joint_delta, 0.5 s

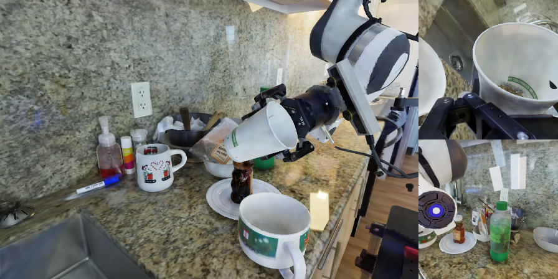R joints -11 -1 -13 -156 81 102 -37, 406 80 200, 35 90 -25, 53 3 85, 76. Camera 206 437 338, 62 -71 -33, -76 -65 -1

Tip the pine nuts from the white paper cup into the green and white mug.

R523596526499651424163499
